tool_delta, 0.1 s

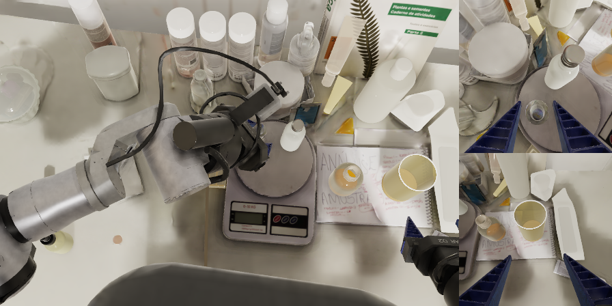R 331 752 110, 4 71 71, 100 0 -5, 78. L 57 804 278, 52 77 38, 59 -1 -81, 47. Camera 889, 0 96 29, 100 0 0

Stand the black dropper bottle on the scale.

R500500500500500500501 L499499493500500500499
